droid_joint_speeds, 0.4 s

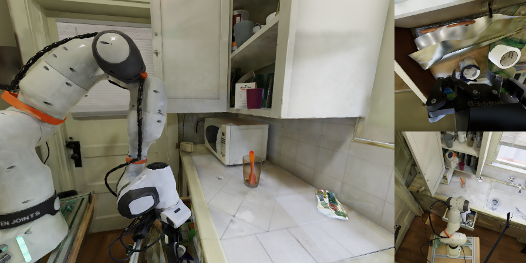R joints -4 41 -13 -149 -16 202 29, 392 -108 -141, 16 -8 -98, 44 90 0, 87. Camera 260 -535 384, 44 88 -18, 90 -44 -1

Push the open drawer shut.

[-0.04, -0.84, 0.19, -0.36, 0.01, -0.71, 0.03, 0.00]
